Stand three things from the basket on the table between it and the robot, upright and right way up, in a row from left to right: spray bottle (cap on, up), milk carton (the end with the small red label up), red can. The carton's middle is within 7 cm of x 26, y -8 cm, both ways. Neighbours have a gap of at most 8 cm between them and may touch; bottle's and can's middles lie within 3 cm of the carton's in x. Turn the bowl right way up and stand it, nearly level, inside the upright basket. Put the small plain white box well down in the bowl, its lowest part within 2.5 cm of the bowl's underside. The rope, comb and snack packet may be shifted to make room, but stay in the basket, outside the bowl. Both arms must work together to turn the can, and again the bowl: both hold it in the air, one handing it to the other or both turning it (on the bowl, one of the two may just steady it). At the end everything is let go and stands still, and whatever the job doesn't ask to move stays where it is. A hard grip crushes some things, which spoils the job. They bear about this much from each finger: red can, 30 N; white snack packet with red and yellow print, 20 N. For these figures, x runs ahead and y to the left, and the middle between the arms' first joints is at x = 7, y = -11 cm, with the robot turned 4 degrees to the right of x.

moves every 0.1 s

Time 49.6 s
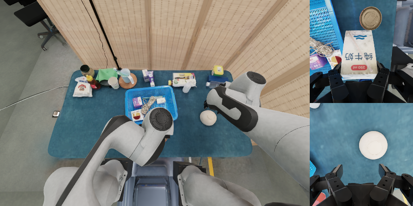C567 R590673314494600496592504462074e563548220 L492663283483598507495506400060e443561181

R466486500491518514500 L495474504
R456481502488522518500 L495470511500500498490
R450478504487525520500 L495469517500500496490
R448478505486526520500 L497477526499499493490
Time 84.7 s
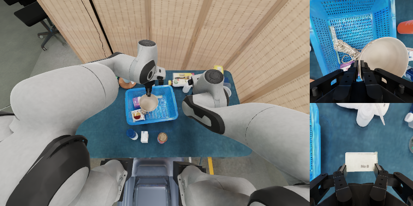C567 R567676335510598516597487518053e563549229 L496668338499598481498481402006e448554254

R499495486501498502490 L554521509499497501494
R498495486 L546526509499497502494
R499495486 L533534509499497502494
R499495486 L523540510500498503494
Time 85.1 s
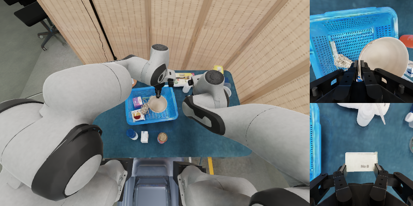C567 R567676334509598516597488519053e563549228 L509674339500598480499480402006e452557261

R499495488 L513545510500498503494
R500495491 L508548509500498503494
R500497495 L505546508500498503494
L504543507500498503494e516518522
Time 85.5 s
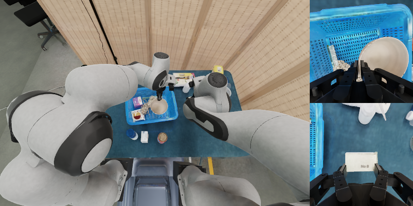C567 R567675331508598517597489520053e563548224 L510687339500598479500479402006e454561267

L503533506501499503494e514514516
R500502502 L503524505501499503494
R500502503 L504513505
R500502503 L504506505
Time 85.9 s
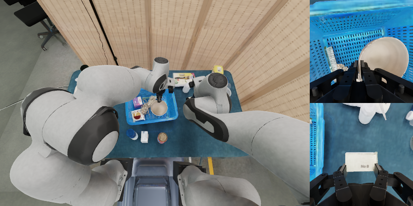C567 R567674330508598518597489520053e563548224 L510694339500598479500479402006e456564271

R500502503 L503503505501499503494
R500502503 L503503505501499503494
R500502503 L502503505501499503494
R500502503 L502503504
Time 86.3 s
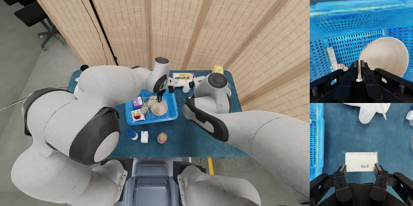C567 R567675330508598517597489520053e563548224 L511694340499598480500480402006e457564271

R500502503 L502503503
R500501503 L501503502
R500500503 L500502501
R500499502 L498500501
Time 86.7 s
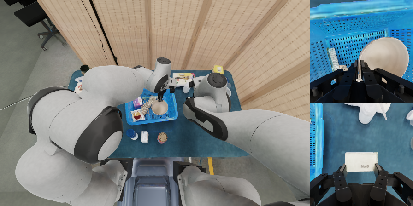C567 R567675331508598517597489520053e563548225 L512695341498598480501480402006e458565272

L498499500
L498498499
L499498498
L499498498
L499498498
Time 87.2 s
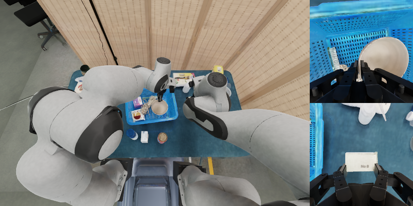C567 R567675331508598517597489520053e563548225 L511695341498598480501480402006e458565272

L499498498
L499498498
L500498498
L500498499
